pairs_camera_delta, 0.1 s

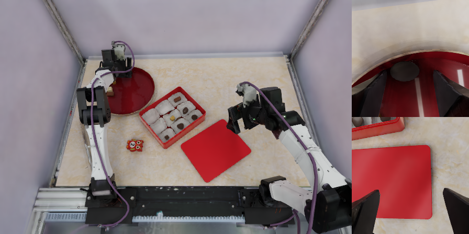R 241 13 891, -44 -12 89, 84 -41 36, 88. L -275 -245 1219, 15 -37 92, 99 11 -12, 66. Camera 959, -3 -49 -87

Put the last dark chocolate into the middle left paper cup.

R: position x=+0 y=+0 z=+0 rotation rx=-0.1 ry=-0.1 rz=-0.1 grip=+1 | L: position x=-5 y=+4 z=+3 rotation rx=-1.1 ry=-0.3 rz=-0.2 grip=-34
